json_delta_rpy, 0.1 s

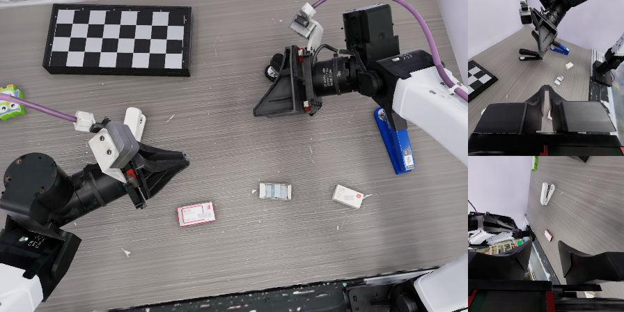R 358 -85 158, 15 89 -43, 28 -45 -85, 61. L 272 69 198, 39 -91 -13, -90 -41 18, 11. Camera 120 11 733, 27 -5 -96, -12 -99 2

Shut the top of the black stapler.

{"right": {"position": {"x": 14.6, "y": -12.8, "z": -3.0}, "rotation": {"roll": -10.2, "pitch": -4.2, "yaw": 3.1}, "grip": 0.69}, "left": {"position": {"x": 3.4, "y": 10.3, "z": -3.9}, "rotation": {"roll": 2.3, "pitch": 4.6, "yaw": 6.3}, "grip": 0.06}}
